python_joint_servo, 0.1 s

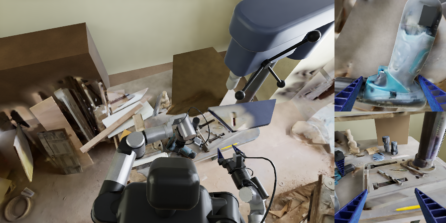R joints 39 -35 -18 -133 -90 21 -138, 335 -324 125, 93 26 -25, 26 -97 -2, 85. L joints -93 10 -74 -58 79 84 131, 390 -72 35, 2 1 -100, -94 35 -1, 102. Camera -28 -19 1212, 48 2 -88, 3 -100 -1
right.servo_j([0.687, -0.616, -0.308, -2.328, -1.565, 0.363, -2.407])
right.gripper.move(0.085)
left.servo_j([-1.625, 0.183, -1.284, -1.014, 1.387, 1.471, 2.283])
left.gripper.move(0.102)

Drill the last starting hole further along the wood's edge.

right.gripper.move(0.086)
left.servo_j([-1.674, 0.239, -1.252, -1.126, 1.404, 1.519, 2.225])
left.gripper.move(0.103)
